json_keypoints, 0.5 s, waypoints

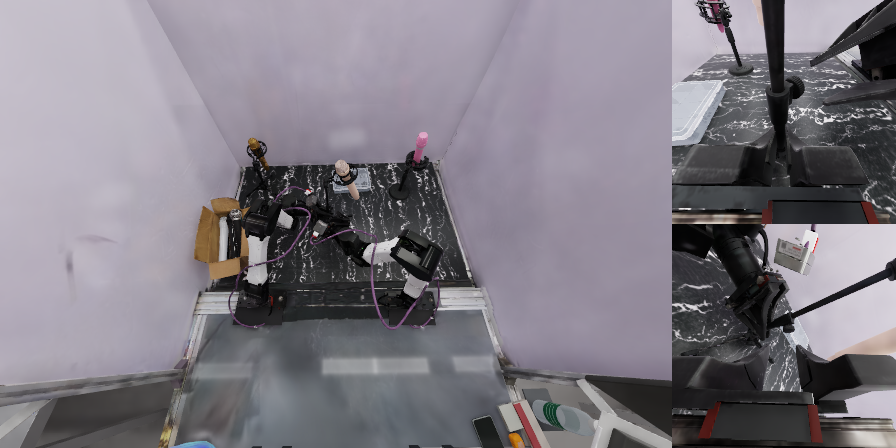R 318 7 146, 86 49 -13, 38 -46 80, 45. L 378 29 78, 0 -100 1, -100 0 -2, 13. Camera -197 -22 977, 50 2 -87, 1 -100 -2
{"right": {"points": [214.6, -51.9, 161.6, 305.5, 22.1, 120.2, 330.3, -7.6, 172.0]}, "left": {"points": [378.0, 148.7, 76.4, 361.4, 28.8, 77.6, 394.1, 28.7, 78.3]}}

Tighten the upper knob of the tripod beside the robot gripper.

{"right": {"points": [237.5, -83.9, 169.4, 322.0, 1.7, 137.5, 317.1, 5.6, 203.0]}, "left": {"points": [363.8, 152.9, 57.0, 350.2, 33.2, 55.2, 370.1, 32.7, 53.0]}}
